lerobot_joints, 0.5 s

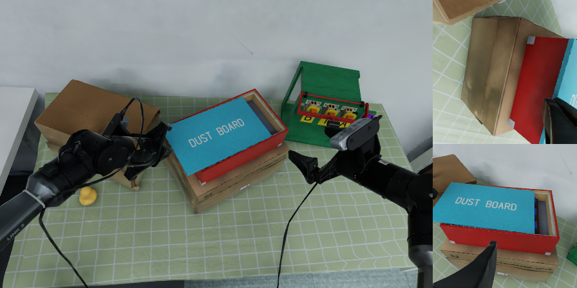R joints -18 64 -57 58 60 -76, 315 -240 345, 70 51 -50, 59 -81 0, 100. L joints -30 85 -69 -10 40 -72, 336 69 247, 46 -42 -78, 56 -54 63, 0. Camera 5 2 849, 51 -7 -86, 1 -100 9
{"right_j1.pos": -18.5, "right_j2.pos": 64.4, "right_j3.pos": -56.9, "right_j4.pos": 58.1, "right_j5.pos": 59.6, "right_j6.pos": -75.6, "right_grip.pos": 99, "left_j1.pos": -30.2, "left_j2.pos": 84.7, "left_j3.pos": -68.8, "left_j4.pos": -9.9, "left_j5.pos": 39.8, "left_j6.pos": -71.8, "left_grip.pos": 0}

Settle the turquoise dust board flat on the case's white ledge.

{"right_j1.pos": -18.5, "right_j2.pos": 64.4, "right_j3.pos": -56.9, "right_j4.pos": 58.1, "right_j5.pos": 59.6, "right_j6.pos": -75.6, "right_grip.pos": 100, "left_j1.pos": -30.9, "left_j2.pos": 85.0, "left_j3.pos": -69.4, "left_j4.pos": -10.3, "left_j5.pos": 41.4, "left_j6.pos": -72.3, "left_grip.pos": 0}
